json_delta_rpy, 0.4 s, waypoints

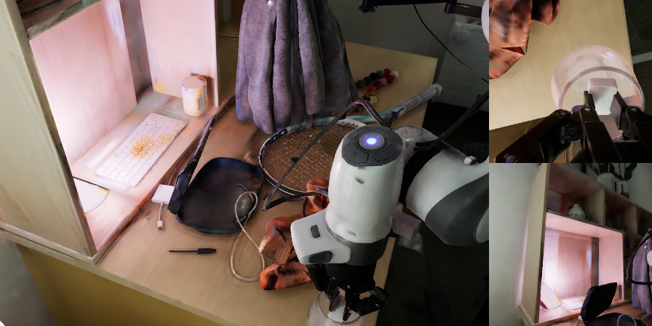R 518 289 91, -3 1 -100, -83 56 3, 22. Camera 648 722 761, 5 -76 -65, -100 -7 0

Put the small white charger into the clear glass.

{"arm": {"position": {"x": 0.4, "y": -1.2, "z": -14.5}, "rotation": {"roll": -0.6, "pitch": -1.4, "yaw": -0.5}, "grip": 0.00}}
